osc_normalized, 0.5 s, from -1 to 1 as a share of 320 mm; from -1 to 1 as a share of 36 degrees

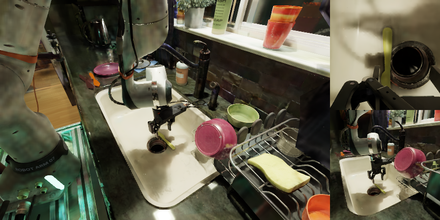R 434 71 -137, 3 -13 -99, -99 -15 -1, 76. Camera 180 -415 452, 37 69 -62, 88 -48 0

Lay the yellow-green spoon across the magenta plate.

[-0.002, 0.001, 0.000, -0.003, 0.001, 0.007, -0.71]
